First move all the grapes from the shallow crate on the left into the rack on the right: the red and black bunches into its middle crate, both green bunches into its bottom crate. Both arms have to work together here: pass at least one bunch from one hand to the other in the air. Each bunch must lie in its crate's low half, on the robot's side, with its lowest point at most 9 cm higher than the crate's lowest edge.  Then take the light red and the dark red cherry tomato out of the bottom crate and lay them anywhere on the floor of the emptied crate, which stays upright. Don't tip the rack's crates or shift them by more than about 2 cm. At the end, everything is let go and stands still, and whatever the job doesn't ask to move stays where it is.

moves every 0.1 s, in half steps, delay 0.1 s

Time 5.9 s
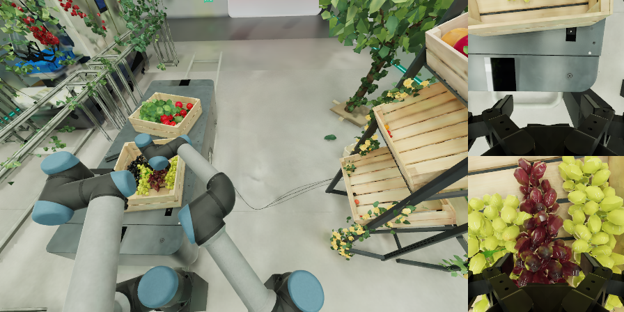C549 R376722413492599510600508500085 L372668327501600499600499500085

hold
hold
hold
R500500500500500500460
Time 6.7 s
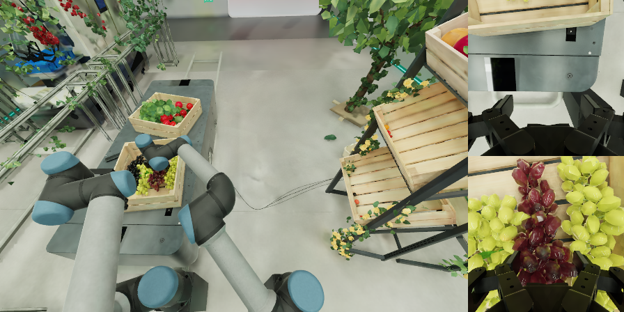C549 R377722414492599511600509500064 L372668327501600499600499500085

R500502498498500500460
R500504498500500500460
R502504498500500500460
R502502500500500500460
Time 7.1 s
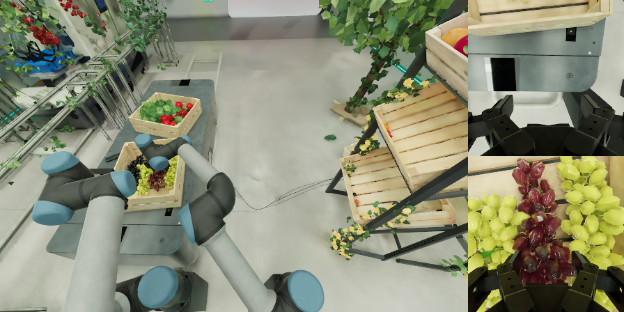C549 R377722414491599511600509500063 L372668327501600499600499500085

R504484499498506500490
R512436498494520499490
R527374494492538499490
R542318490490552501490
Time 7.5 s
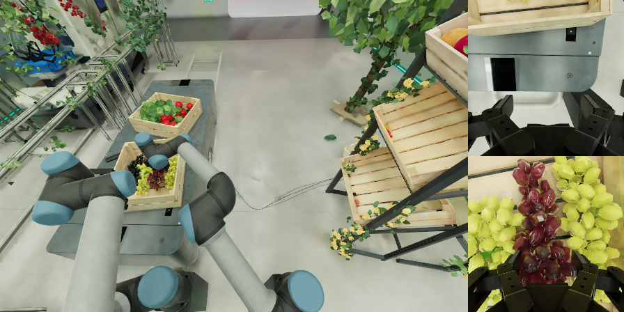C549 R379714413493599508599508489062 L372668327501600499600499500085

R551302479490556501490
R552318475492552501490
R540370477496536499490
R520430489500518500490
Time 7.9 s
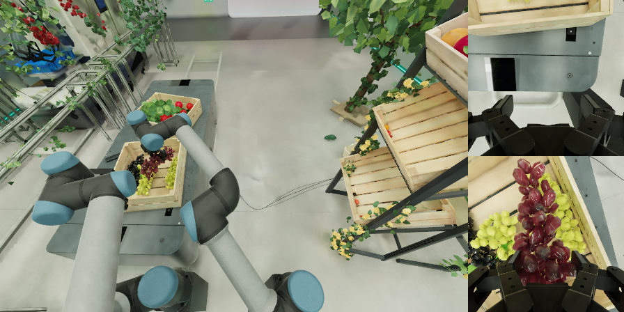C549 R387684409496600504591506459058 L372668327501600499600499500085

R506470497500504500460
R502484502502500502460
R500488500502500502460
R500492500502500500460
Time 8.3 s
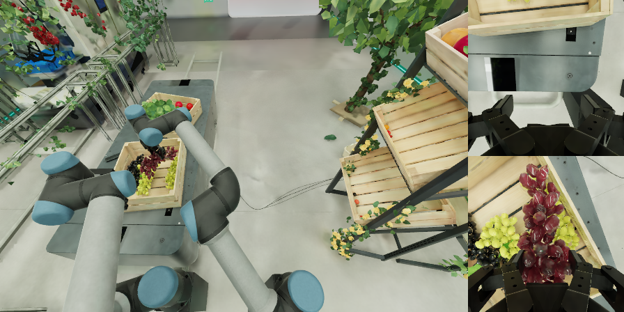C549 R388682409496600504590506457055 L372668327501600499600499500085

R500488500
R500494500
hold
hold
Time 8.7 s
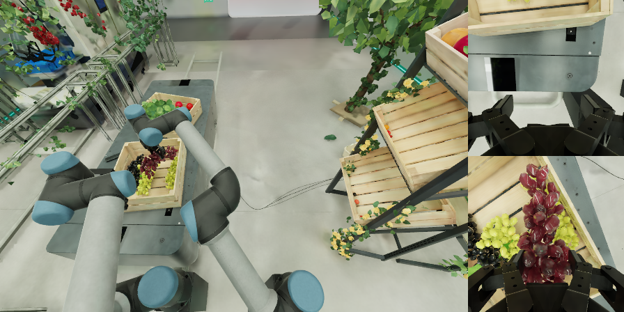C549 R388681409496600505590506457054 L372668327501600499600499500085

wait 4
R513492510
R547480539502498498490
R602462581507498495490
R663444622509496491490
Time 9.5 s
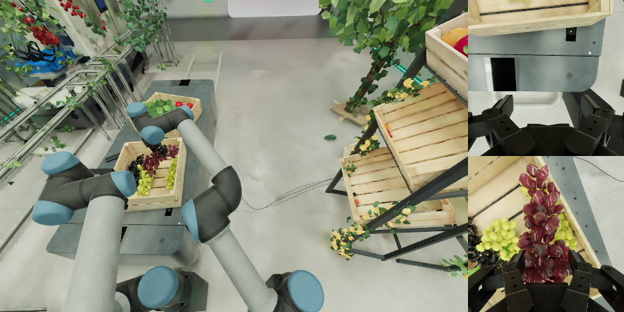C549 R395678415497600506591505458054 L372668327501600499600499500085

R720428648512494486490
R771414657513492482490
R692442601510496487490
R719434593508496485490
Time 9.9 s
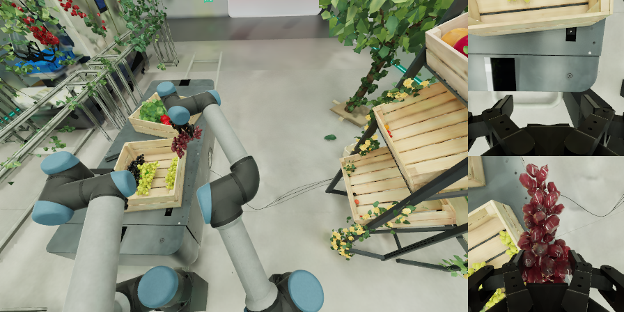C549 R437664440506599514592500462054 L372668327501600499600499500085

R766422589507494481490
R740430578505494480490
R756428558503496480490
R793420539501496476490
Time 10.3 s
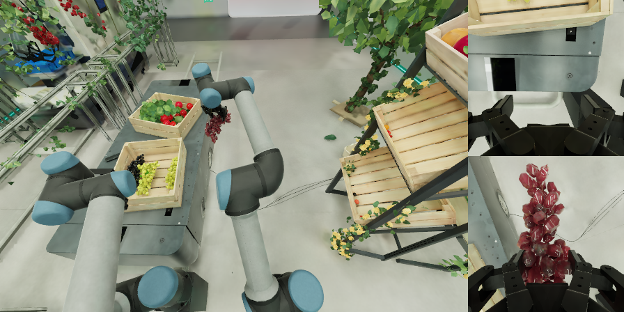C549 R473653452515597517593492465054 L372668327501600499600499500085

R762430530501496480490
R762428504497496477490
R779426480493498475490
R751434480495498477490
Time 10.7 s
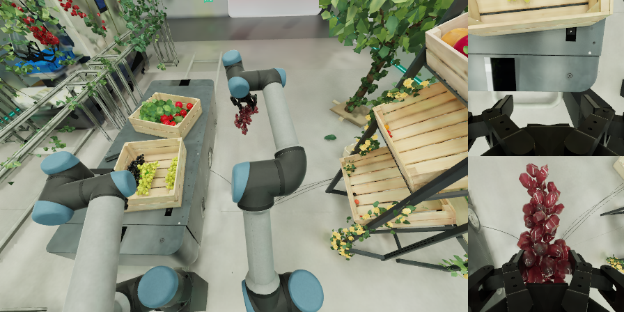C549 R527639455530594516592477467054 L372668327501600499600499500085

R732438458493498479490
R733436437489498480490
R710444440488500482490
R681450432488500484490
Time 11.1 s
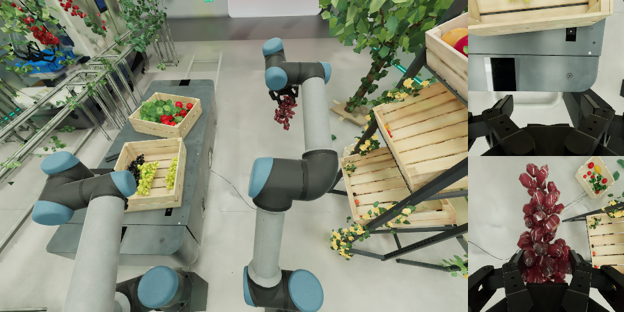C549 R570627445542590511588463470054 L372668327501600499600499500085

R666454426488500484490
R699444403484500482490
R644458421488500486490
R588476448491500493490
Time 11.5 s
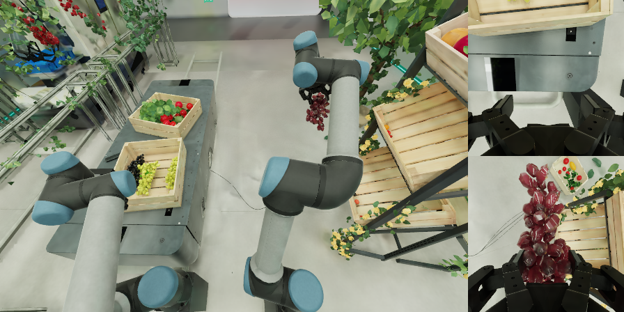C549 R598618431550587505584453473054 L372668327501600499600499500085

R540490477
R511500493
hold
hold
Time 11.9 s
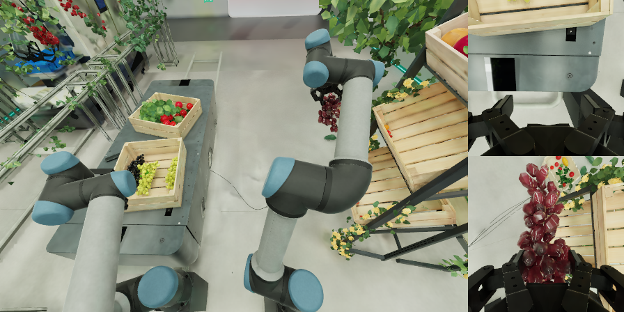C549 R602617428551586503584452474054 L372668327501600499600499500085

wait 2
R531498494500502498490
R607486472501502492490
R701472437500504484490
R767458396499506478490
R687470419498506484490
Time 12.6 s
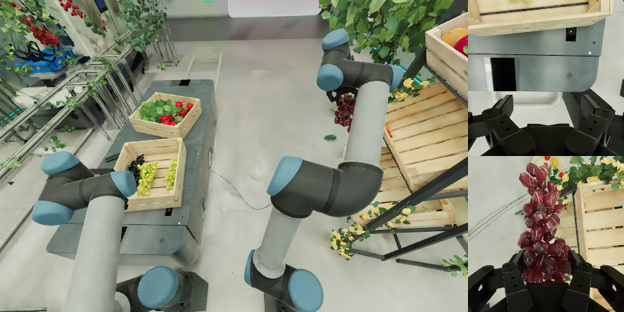C549 R631613419558582502579445472054 L372668327501600499600499500085

R677470403496506483490
R655472398494506483490
R661472389494506483490
R574486444497504492490
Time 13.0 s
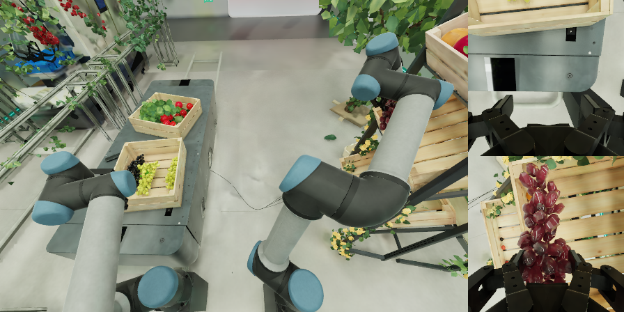C549 R662608401566575498571436471054 L372668327501600499600499500085

R520496485
hold
hold
hold
